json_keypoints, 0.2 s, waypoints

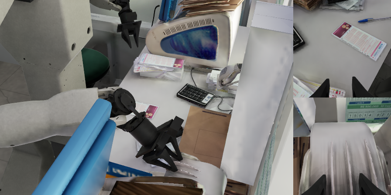R 584 -393 265, 75 -8 -65, -10 -100 0, 39. L 239 247 176, 48 -67 -57, -82 -58 -2, 27. Camera 705 -997 989, -24 73 -64, 95 31 0
{"right": {"points": [494.1, -383.9, 343.3, 587.3, -363.5, 264.8, 581.5, -422.4, 264.8]}, "left": {"points": [182.0, 326.9, 245.0, 220.3, 233.5, 176.0, 258.7, 260.5, 176.8]}}

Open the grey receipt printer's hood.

{"right": {"points": [473.7, -380.5, 358.6, 566.6, -359.5, 279.5, 560.7, -420.2, 280.0]}, "left": {"points": [182.0, 327.0, 244.8, 220.1, 233.5, 175.8, 258.8, 260.8, 176.6]}}
